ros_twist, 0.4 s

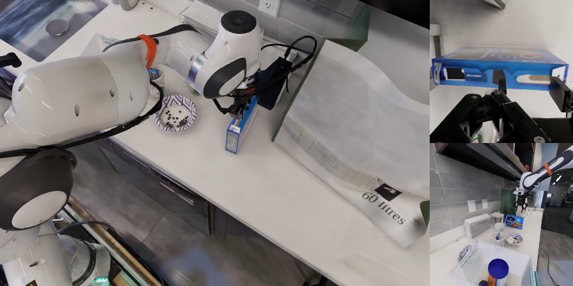R 611 -99 199, 13 -5 -99, -96 -25 -11, 53. Camera 167 -360 974, 35 29 -89, 65 -76 0

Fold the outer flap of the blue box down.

twist: {linear: {x: 0.011, y: 0.008, z: 0.057}, angular: {x: 0.00, y: -0.06, z: -0.01}}
gripper: {position: 0.088}
